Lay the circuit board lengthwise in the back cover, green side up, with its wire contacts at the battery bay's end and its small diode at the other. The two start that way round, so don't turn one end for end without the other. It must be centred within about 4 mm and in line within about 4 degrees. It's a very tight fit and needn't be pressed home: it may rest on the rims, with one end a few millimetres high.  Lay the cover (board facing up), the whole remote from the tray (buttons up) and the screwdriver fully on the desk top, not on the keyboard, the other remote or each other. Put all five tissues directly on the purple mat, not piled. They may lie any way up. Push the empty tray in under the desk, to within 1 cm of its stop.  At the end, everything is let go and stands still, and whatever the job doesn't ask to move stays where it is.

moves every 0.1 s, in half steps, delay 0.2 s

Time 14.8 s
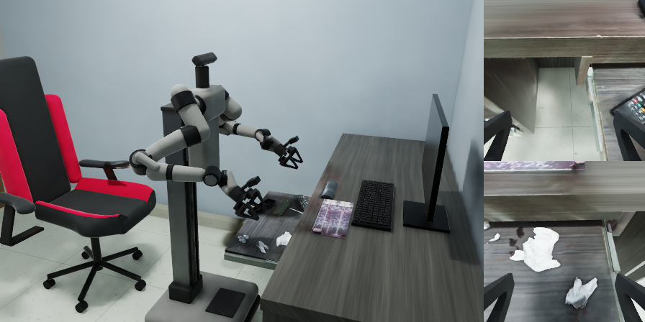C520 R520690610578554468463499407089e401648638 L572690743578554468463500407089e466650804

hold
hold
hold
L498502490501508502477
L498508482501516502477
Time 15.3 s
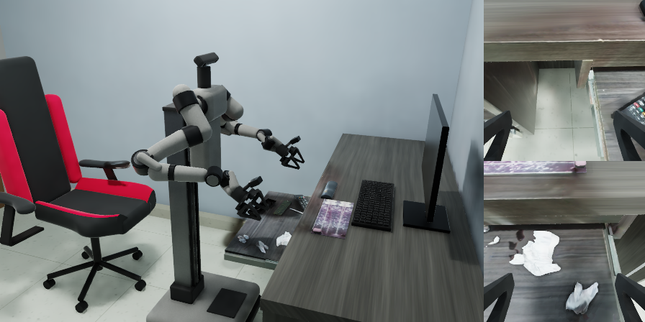C520 R521690609578554468463499407089e403648638 L574690742578554468463500407089e468650803

L497516467501528502488e506502498
L496522461503534501500e510502498
L496524459501534504500
L498522458503536503500
L501518455503538501500
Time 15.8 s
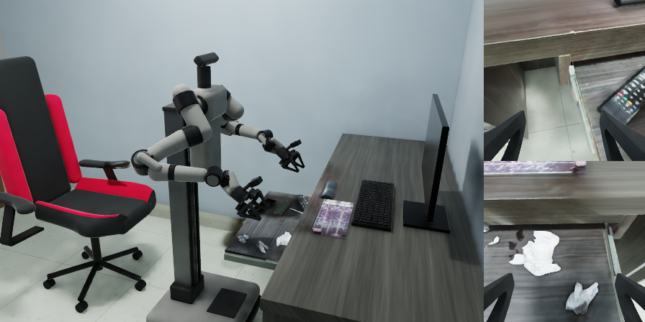C520 R521690609578554468463499407089e403648638 L572694736569556455446500416065e471649804

L501516455502538499500
L499516458502538499500
L499516458502538499500
L501516457503538501500
L503514456502538499500
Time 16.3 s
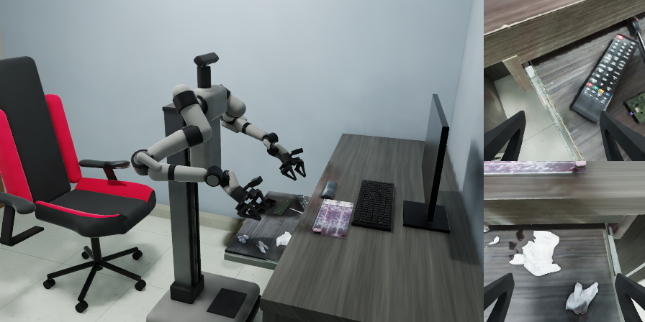C520 R521690609578554468463499407089e403648638 L570702725550559436422499438065e482645806

L506510457501536497500
L507508461502532499500
L506500470500522500500
L508496476499518498500
L503502478499518498500
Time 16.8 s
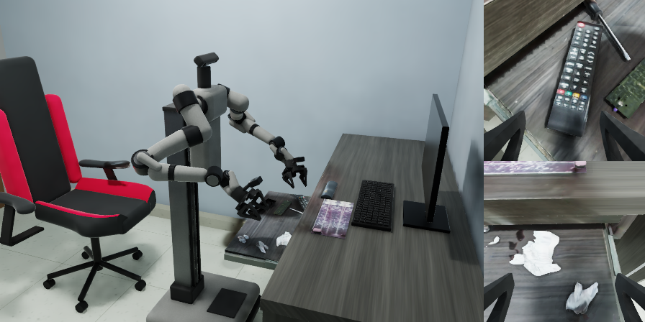C520 R521690609578554468463499407089e403648638 L569708715528562427407499464065e493643803

L498506477498518501500
L501500480498514501500
L503496486497510499500
L502498487497510499500
L497504486500512500500
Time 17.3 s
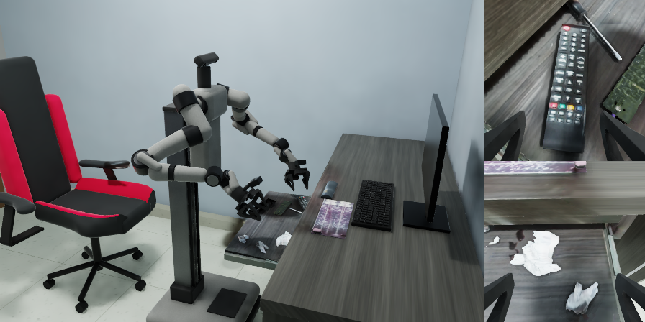C520 R521690609578554468463499407089e403648638 L569709711518562424403499476065e497645800

L498502484500512500500
L501498485498510501500
L502496493497506499500
L501496496
L499496498
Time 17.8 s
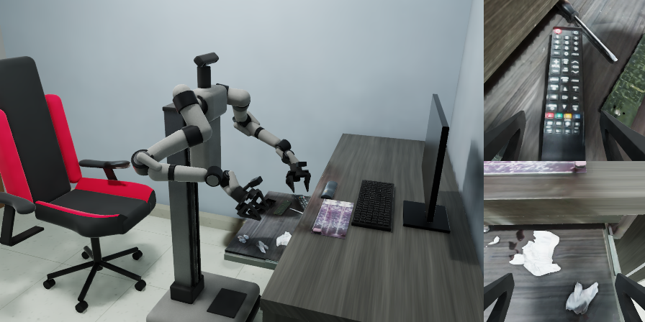C520 R521690609578554468463499407089e403648638 L569711708512562423401499484065e499646798

hold
L497498499
L497498499
hold
hold
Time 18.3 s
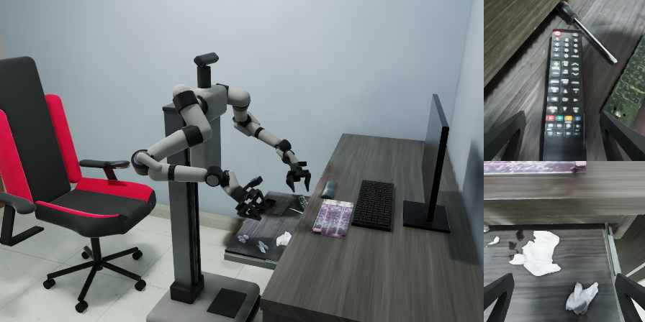C520 R521690609578554468463499407089e403648638 L569710708512562422401499484065e499646797

hold
L503508484
L504520469
L501524457501502502500
L505518462
L508514469
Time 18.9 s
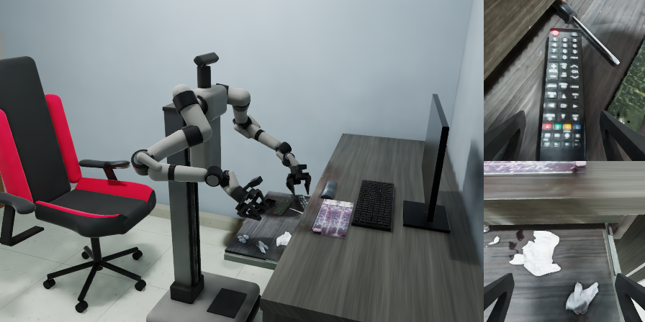C520 R521690609578554468463499407089e403648638 L569714704511562422401499486065e500648795

L506512476
L502508487
L503506490
L503508490500500500500
L499508485
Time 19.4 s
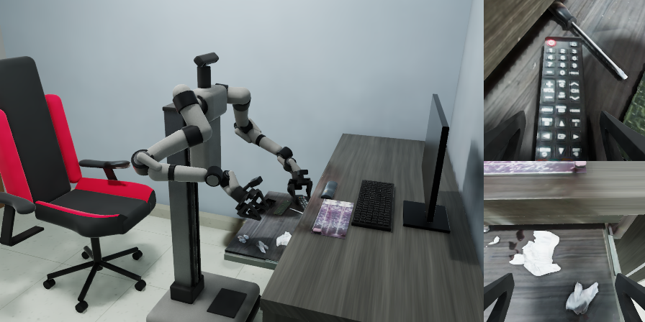C520 R521690609578554468463499407089e403648638 L570717698511562422401500486065e501653789

L499508485
L501504485
L503504484
L500502489
L501498496
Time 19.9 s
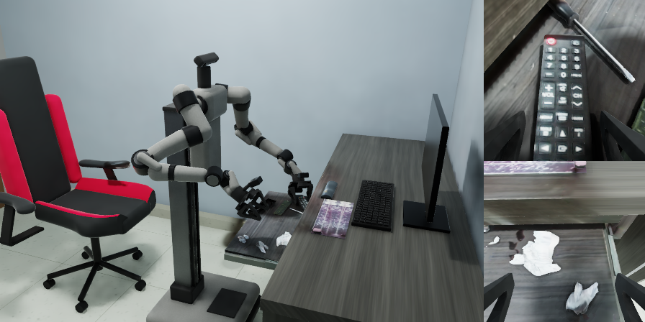C520 R521690609578554468463499407089e403648638 L570720695510562422401499486065e501654786

L501496497
L501496497
hold
hold
hold
hold
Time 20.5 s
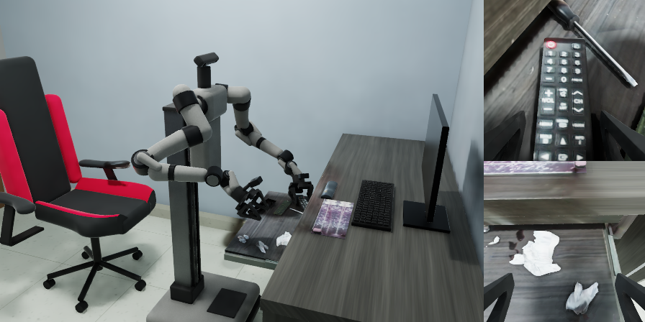C520 R521690609578554468463499407089e403648638 L571720694510562422401499486065e502655785

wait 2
L500498500500502500463
L498498501500502500463
L501498502500500500476
L501498502500500500486
L500498500500500500486
L500498500500500500486
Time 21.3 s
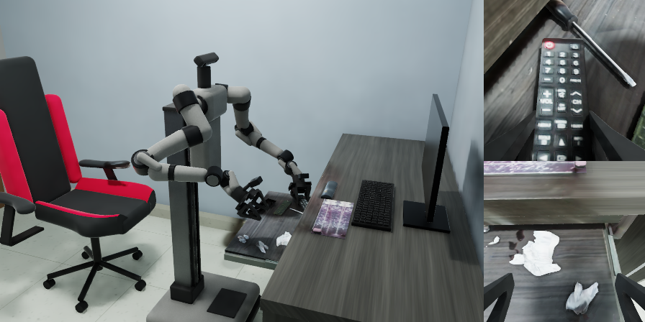C520 R521690609578554468463499407089e403648638 L570720694510562422401499487043e501654786

L493490511500492500490
L485482523500486500490
L480470539501474502490
L482466556503466501490
L493434550503472501490
L500412540503480503490
L513394536502482499490
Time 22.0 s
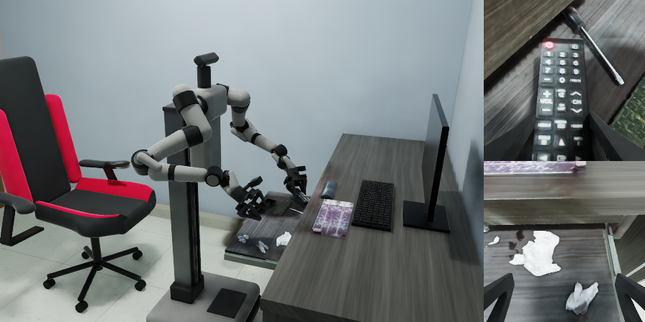C520 R521690609578554468463499407089e403648638 L567712701524562425405499469042e496652794

L512396534501484497490
L501426527503488501490
L497444522503490503490e504466524
L498470511501494502490e507474514
L498490507
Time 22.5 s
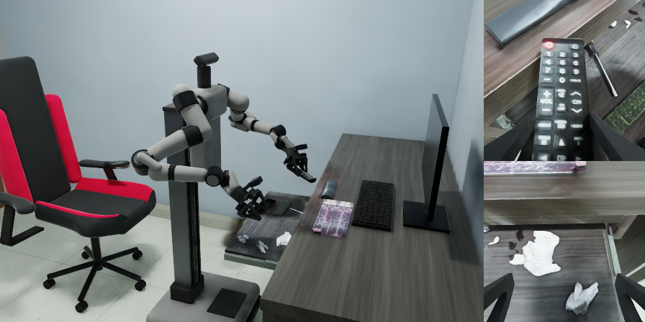C520 R521690609578554468463499407089e403648638 L570689709534562429410499456042e494644803

hold
hold
hold
hold
hold
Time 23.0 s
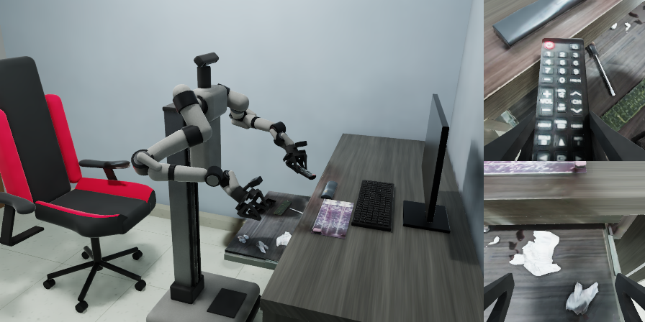C520 R521690609578554468463499407089e403648638 L570687710535562430411499455042e494641805

hold
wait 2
L522494490500498500490
L543492482500496500490
L566486476502494499490
L576480474501492497490
